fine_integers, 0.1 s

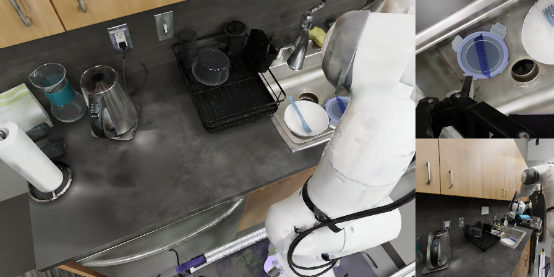R 342 -473 280, 14 -10 -99, 50 86 -2, 89. Camera -47 284 1070, 47 -21 -86, -42 -91 -1
34195,-47334,28024,7723,28770,-917,8880

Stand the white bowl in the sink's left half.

34270,-47612,28193,7757,28762,-963,8878
